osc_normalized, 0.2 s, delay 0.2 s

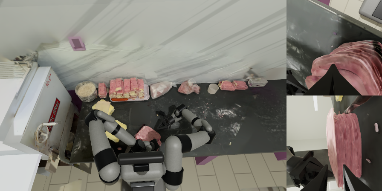R 304 -139 79, -45 88 -17, 7 -15 -99, 22. L 167 -101 80, 16 -41 -90, -31 84 -44, 0. Camera -142 -11 1180, 57 -2 -82, -7 -100 -1

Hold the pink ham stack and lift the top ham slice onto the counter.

[-0.038, 0.060, -0.015, -0.007, 0.004, -0.001, 0.55, 0.000, 0.000, 0.000, 0.000, 0.000, 0.000, 1.00]
